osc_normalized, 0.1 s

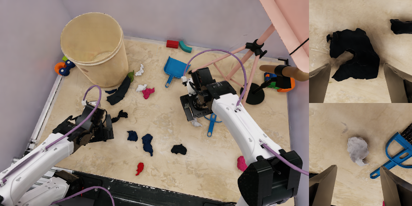R 362 -128 65, 13 8 -99, 49 -87 0, 67. L 209 267 19, 28 12 -95, 33 -94 -2, 83. Camera 147 10 755, 32 6 -94, 19 -98 0

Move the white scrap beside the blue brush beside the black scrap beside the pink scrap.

[-0.002, -0.002, 0.000, -0.002, 0.011, 0.005, -0.48, 0.000, -0.001, -0.004, 0.000, 0.000, 0.000, -0.87]
